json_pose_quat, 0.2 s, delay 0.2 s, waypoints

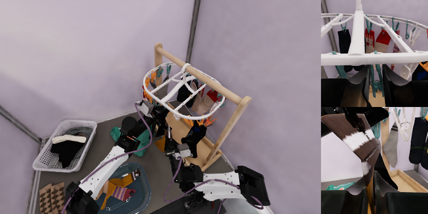R 257 -211 325, 90 -14 42, -11 -99 -9, 5. L 350 -241 415, 26 -90 34, -96 -27 1, 18. Camera -59 -41 916, 63 -26 -73, -38 -92 0
{"right": {"position": [0.257, -0.211, 0.325], "rotation": [0.023, 0.533, -0.069, 0.843], "gripper": 0.005}, "left": {"position": [0.350, -0.241, 0.415], "rotation": [0.496, 0.461, -0.343, 0.651], "gripper": 0.018}}

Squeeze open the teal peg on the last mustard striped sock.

{"right": {"position": [0.241, -0.207, 0.307], "rotation": [0.033, 0.584, -0.009, 0.811], "gripper": 0.000}, "left": {"position": [0.348, -0.239, 0.422], "rotation": [0.498, 0.455, -0.344, 0.653], "gripper": 0.041}}
